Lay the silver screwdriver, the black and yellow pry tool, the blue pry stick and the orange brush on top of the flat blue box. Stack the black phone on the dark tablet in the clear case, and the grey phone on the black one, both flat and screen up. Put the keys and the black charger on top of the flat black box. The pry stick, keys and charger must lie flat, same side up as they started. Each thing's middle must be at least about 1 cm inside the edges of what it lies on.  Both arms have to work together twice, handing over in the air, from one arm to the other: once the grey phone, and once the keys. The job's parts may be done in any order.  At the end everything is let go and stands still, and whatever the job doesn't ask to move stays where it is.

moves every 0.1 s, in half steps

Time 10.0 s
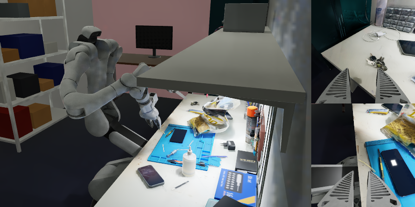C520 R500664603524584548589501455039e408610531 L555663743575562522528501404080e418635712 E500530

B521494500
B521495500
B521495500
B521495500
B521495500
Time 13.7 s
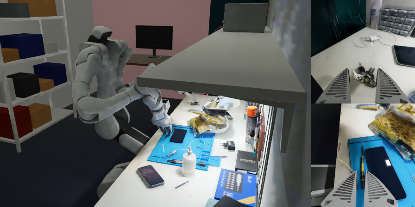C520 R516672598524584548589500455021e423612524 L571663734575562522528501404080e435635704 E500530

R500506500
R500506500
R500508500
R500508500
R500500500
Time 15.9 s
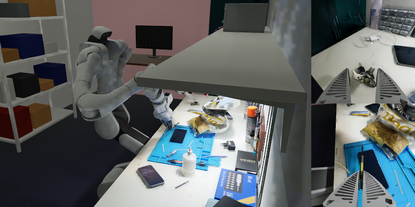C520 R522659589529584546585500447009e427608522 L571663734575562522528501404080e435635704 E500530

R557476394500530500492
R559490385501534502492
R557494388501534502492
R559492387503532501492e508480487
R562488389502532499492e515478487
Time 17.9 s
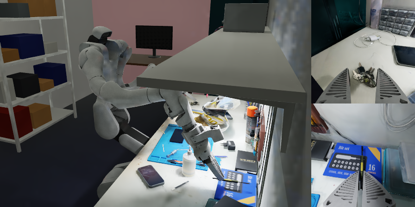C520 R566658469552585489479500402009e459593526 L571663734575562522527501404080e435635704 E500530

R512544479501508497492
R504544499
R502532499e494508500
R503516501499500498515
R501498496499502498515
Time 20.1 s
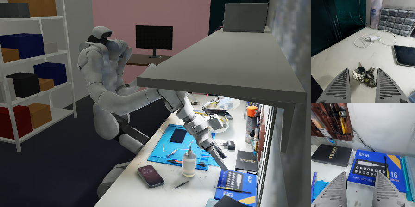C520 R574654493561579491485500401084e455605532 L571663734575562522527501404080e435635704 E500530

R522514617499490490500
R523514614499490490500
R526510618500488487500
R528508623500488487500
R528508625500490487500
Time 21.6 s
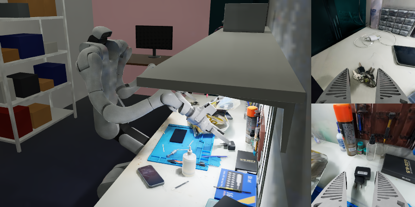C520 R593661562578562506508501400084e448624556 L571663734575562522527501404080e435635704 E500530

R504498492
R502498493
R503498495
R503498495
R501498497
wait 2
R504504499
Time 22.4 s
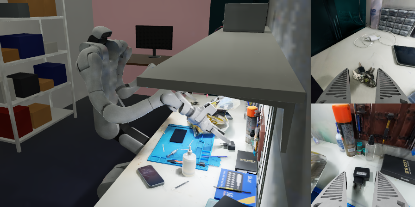C520 R593660561578562506507500400084e449624556 L571663734575562522527501404080e435635704 E500530

R510506499500504500500
R513506500500506500500
R512504505500506500500
R511506503500506500500
R511506503
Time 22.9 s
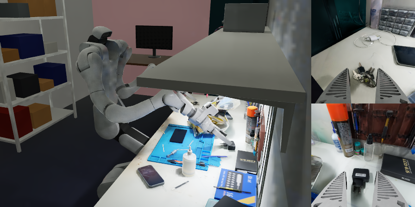C520 R596662561578562502502501400084e450624559 L571663734575562522527501404080e435635704 E500530

R511506503500504500500e505498503 L502506499
R511506501499506498500 L504510501
R511504503 L504512501
R510508505500504500500 L504514501
R509510501 L504514501
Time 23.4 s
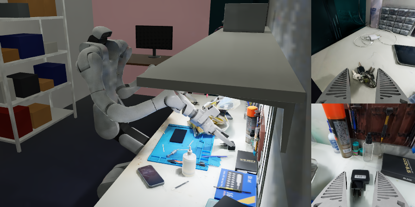C520 R598664561578562499498500400084e452624561 L572666734575562522527500404080e434635703 E500530

R509508503500504500500 L505514503
R507508502 L505514503
R506510505 L503514501
R504510501500502500500 L503514501
R504512501 L501516502
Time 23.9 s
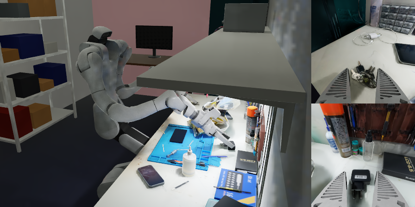C520 R600667561578562497496500400084e452624563 L573669734575562521527500404080e434635703 E500530

R503512501 L501516502e488496508
R501512502 L499514503e487496510
R501514502 L499510504
R499518503 L501508502
R499516503 L502506499
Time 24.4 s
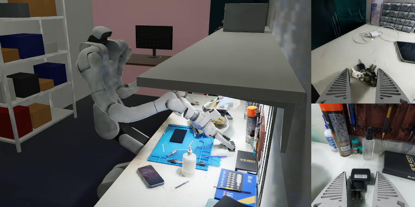C520 R600669561579562497496500400084e452624563 L573671735575562522528500404080e432635704 E500530

R498512501 L502506499
R498506501 L500506500
R498504501 L499506498
R498504501 L501506497
R498504501 L500506500
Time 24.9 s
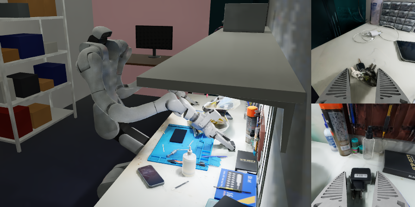C520 R600670561579562497496500400084e452624563 L573672735575562522527500404080e432635704 E500530

R498504501 L500504500e491496511
R498504501 L500506500e491496511
L499506503
L498508501
L500500500
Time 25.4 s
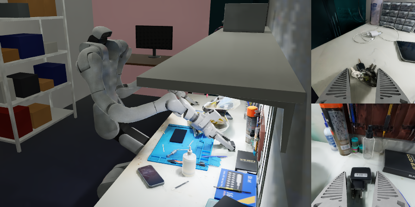C520 R600670561578562497496500400084e452624563 L574672735576562522527500404081e431634706 E500530

hold
hold
hold
R500500500500500500460 L500502500500500500460
R500500500500500500460 L500502500500500500460
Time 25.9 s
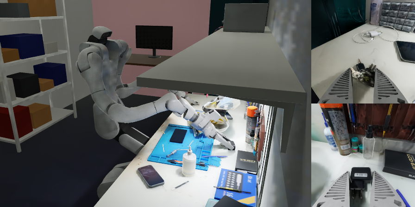C520 R600670561578562497496500400062e452624563 L574672734576562522527500404066e431634706 E500530

R500500500500500500460 L496498501500500500460
R500500500500500500460 L499496503500500500460
R500500500500500500460 L499498503500500500460
R500500500500500500460
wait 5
R500476500 L502470499
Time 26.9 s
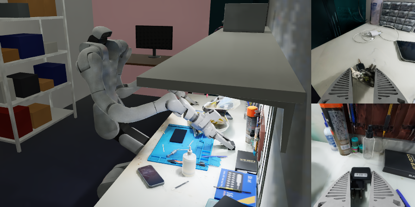C520 R600670561578562497496500400059e452624563 L573671735575562522527500404065e431634707 E500530

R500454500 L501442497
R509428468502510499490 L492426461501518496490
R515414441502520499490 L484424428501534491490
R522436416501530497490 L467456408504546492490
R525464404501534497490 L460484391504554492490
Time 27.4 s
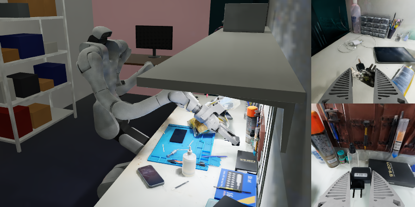C520 R602657546576562484479499402059e459620565 L570656717582557500501499400065e425629717 E500530

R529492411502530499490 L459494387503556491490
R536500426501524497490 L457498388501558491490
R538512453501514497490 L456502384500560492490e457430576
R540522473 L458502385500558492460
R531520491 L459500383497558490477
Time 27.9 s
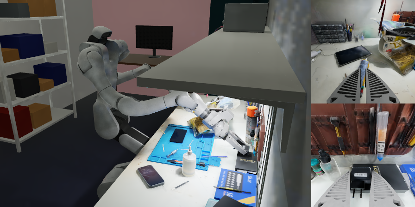C520 R609662533573562473466500406059e466615567 L560654685575549456450500414007e412614733 E500530

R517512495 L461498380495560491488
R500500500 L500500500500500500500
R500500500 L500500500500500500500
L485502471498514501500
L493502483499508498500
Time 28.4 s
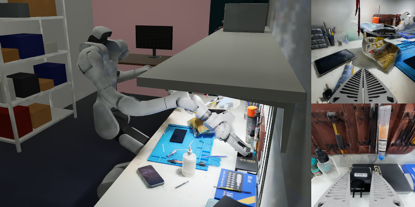C520 R610663532574562473466500406059e466614567 L557653675568547443436500423000e415611738 E500530

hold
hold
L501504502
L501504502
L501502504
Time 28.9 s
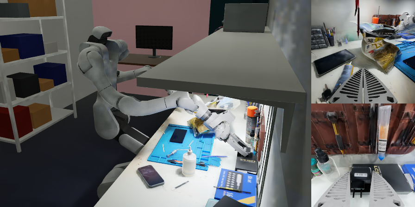C520 R610663532574562473466500406059e466614567 L556653675568546443436500423000e415611738 E500530

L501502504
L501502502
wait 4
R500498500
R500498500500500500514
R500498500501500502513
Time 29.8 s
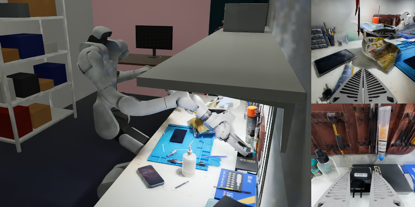C520 R611663532574562473466500406063e466614567 L557653676568546443436500423000e415611738 E500530

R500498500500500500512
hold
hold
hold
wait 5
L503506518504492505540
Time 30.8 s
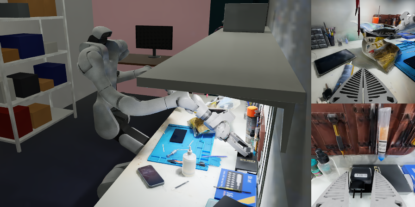C520 R611663532574562473466500406070e466614567 L557654676568547444437500422007e415611738 E500530

L505510536507484508540
L506518565510470514540
L508524587512460519540
L506524586508460520536
L507518575506464519519
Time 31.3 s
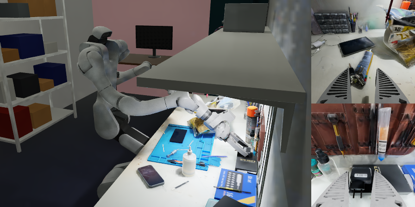C520 R611663532574562473466500406070e466614567 L558660696573562471463500407078e415615734 E500530

L506512553504474513506
L506504534503484510500
L505500515501492504500
L503494501
L501496497
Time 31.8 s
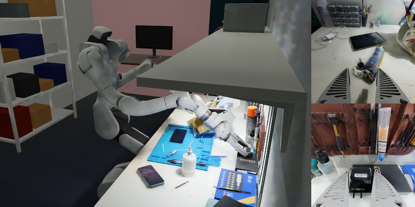C520 R611663532574562473466500406070e466614567 L559662703572566480473501404080e420619732 E500530

L501498497
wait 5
L503504497496500501500
L508508498494498502500
L508510498494498502500
L507510496494498502500
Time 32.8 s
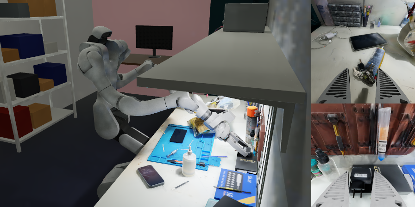C520 R611663532574562473466500406070e466614567 L561663702572566479474498403080e422620731 E500530

L509510495492498502500
L509510495492498502500e511498507
L509510495494498502500e509496510
L512508505496498501500
L506504500
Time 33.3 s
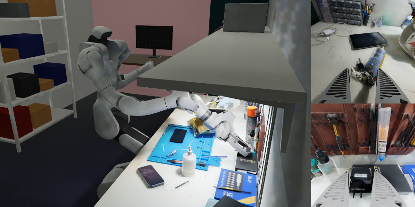C520 R611663532574562473466500406070e466614567 L562666702571567477476492403080e424621731 E500530

L510502497496500499500
L510506497494498500500
L511506496494498500500
L513506494494498502500e510494512
L509508495e503488518
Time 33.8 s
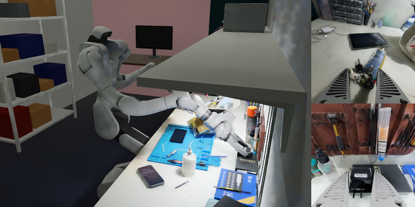C520 R611663532574562473466500406070e466614567 L565667700571566475477488403080e425621732 E500530

L506510506
L499510503
L498510501
L500510500
L499510504e494486514
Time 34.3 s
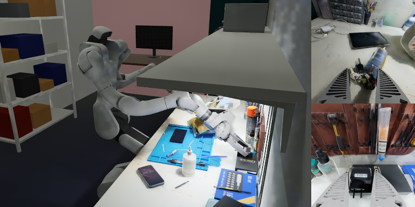C520 R611663532574562473466500406070e466614567 L565669700571566475477488403080e425620733 E500530

L499508504e493484517
L499508504
L501506502
L501506502
L498506501
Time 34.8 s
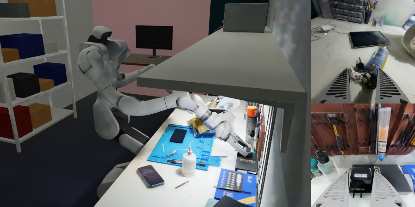C520 R611663532574562473466500406070e466614567 L565671701571566475477488403080e425618735 E500530

L498504501e494486514
L501504502e495484516
L499506504
L499506503
L501506502
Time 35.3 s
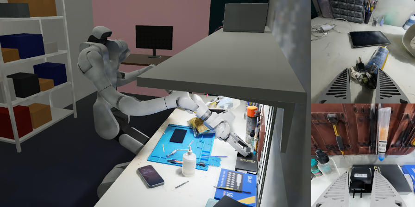C520 R611663532574562473466500406070e466614567 L565671701571566475477488403080e424616737 E500530

L500500500
L500500500
hold
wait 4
L498500501502500499500
L500502500
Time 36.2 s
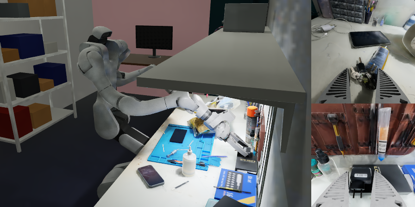C520 R611663532574562473466500406070e466614567 L565671701571566476477488403081e425616737 E500530

L500502500504500499500
L500500500500500500500
hold
hold
hold
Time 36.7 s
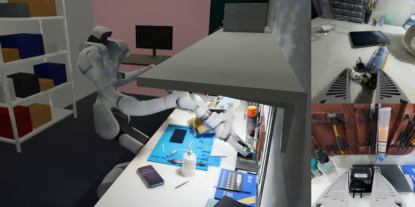C520 R611663532574562473466500406070e466614567 L565671701571566476477489403081e424616737 E500530

hold
L500500500502500499500
hold
L500500500504500499500
hold
L500500500504500499500e500488513
Le500486515
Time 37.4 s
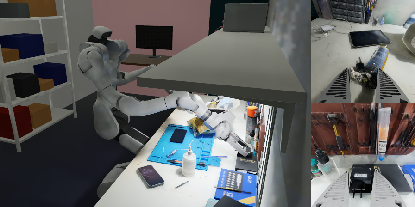C520 R611663532574562473466500406070e466614567 L565671701571566477477491403081e424615738 E500530

L500500500506500498500
hold
L500502500
L500504500504500499500
Le503486516
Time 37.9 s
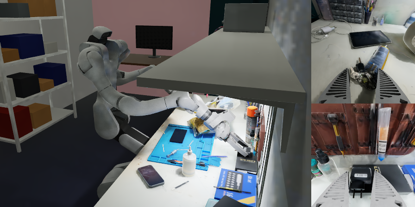C520 R611663532574562473466500406070e466614567 L566671700572566479477493403081e424614739 E500530

L500500500500500500500
L500500500
hold
hold
hold
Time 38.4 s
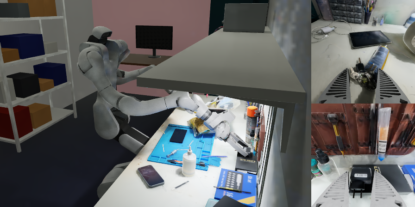C520 R611663532574562473466500406070e466614567 L566671700572566478477493403081e424613740 E500530

hold
L500502500496500501500
L500502500496500501460
L501500502498500501460
L501500504500500500460
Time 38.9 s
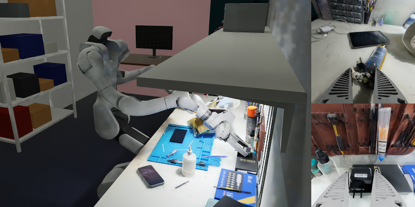C520 R611663532574562473466500406070e466614567 L566671700572566477477491403066e425613740 E500530

L501502502500500500460
L501502502500500500460
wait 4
L501482502510500497490
L501464502519500494490
L489454478513510494490
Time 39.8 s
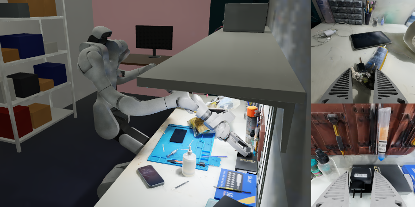C520 R611663532574562473466500406070e466614567 L565667701573566482476499403066e424612741 E500530

L481454460503520495490
L468472443498534494490e479434548
L459486427497542490490e477420553
L454498433498542492490
L455500435498542494490
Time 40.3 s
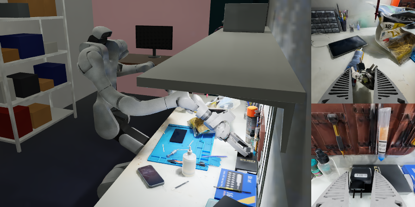C520 R611663532574562473466500406070e466614567 L556662685567561458447500415066e421599750 E500530

L468498451498532494490
L479498465497522497490
L490498482497510499490
L498496492
L499498496
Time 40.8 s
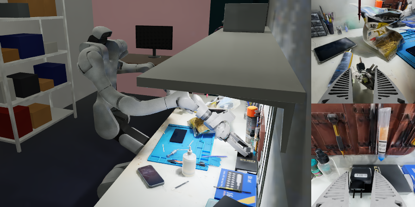C520 R611663532574562473466500406070e466614567 L553662679562559449437500422066e422594753 E500530

L499496496
L501496496
L501496496
L501496496
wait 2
R500478500 L495480485500508500490
R500454500 L493464471500514500490
R475446514501484502500 L481472433500534500490
R450448528501470504500 L472484398500552500490
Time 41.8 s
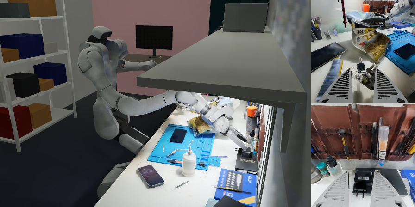C520 R608654535576562480473501404070e465614563 L549657668552559438424499435066e429591755 E500530

R424468524500462506470 L475486391501558497490
R413484529500458508470 L478484389501558496490
R405494525499456509487 L482484395503554495490
R405498523496456508500 L490480405505548494490
R407504524496456508500 L493480416505538496490e607484482
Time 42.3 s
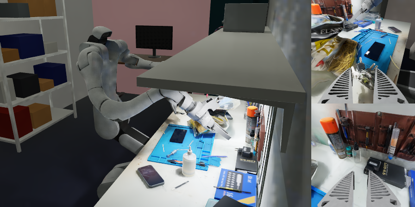C520 R587649546574566511513501401039e450615541 L539657640517560422403498478066e457585756 E500530

R409506524496458508500e424456389 L498480425505532496490e593490476
R418500519495462506500e431446400 L502480432505526494490
R425492508495464504500 L505480436505524494490
R428490516495462504500 L501482435505522496490
R426494519495462504500 L508478437505520494490
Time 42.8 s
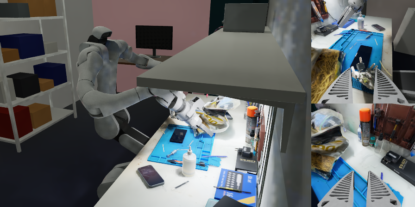C520 R566649555562570535548502412039e434604520 L533657621497563423400498503066e478585748 E500530

R422492520495462504500 L504478432505520494490
R421494522493460504500 L500478427505520494490
R416494526493456504500 L497478415506520494490
R415490528494454502500 L491482404508522493490
R409490530494452502500 L488480395508524493490
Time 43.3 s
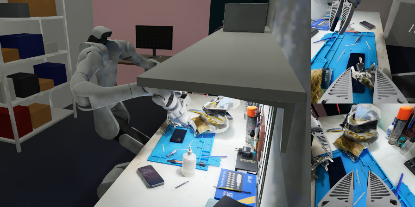C520 R543647564541573554578501438039e426594512 L526658601482569430403499524066e496591733 E500530

R402492534492448502500 L487478389508524493490
R410492534492452502500 L492478414505518494490
R418492532494456502500 L498480440503512497490
R440494523496466501500 L504490472502506499490e529478470
R460496514496478499500 L507492489e517476493
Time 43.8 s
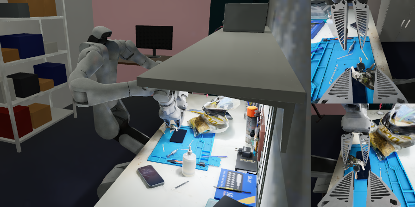C520 R523645572518577562596501471039e424589510 L522656586474573436407499537066e509591716 E500530

R481498506497490499500 L516494499
R492502500 L511496501
R497504499 L506498500
R497504499 L504498501
R497504499 L504500499
R497504499
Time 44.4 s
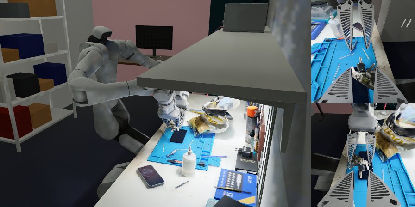C520 R521645573517577562596500474039e424589510 L524655586475573436407500536066e510590717 E500530

hold
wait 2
R504510513500500500495
R509518529500500500495
R511526543
R512528545
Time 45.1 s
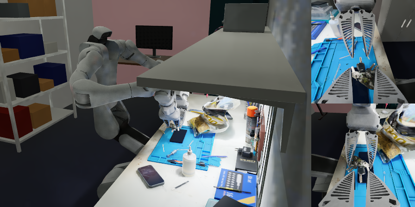C520 R523650578517577561596500474034e425592511 L524655586475573436407500536066e510590717 E500530

R508528531
R503526518
R502526508e504498501
R503526503e502496499
R508504498499500498466
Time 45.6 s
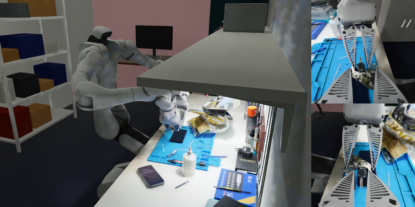C520 R523657581516577561597501474029e426594512 L524655586475573436407500536066e510590717 E500530

R504498501502500499466
R501496502502500499478
R501496502500500500478
R501496502500500500478
R501498504
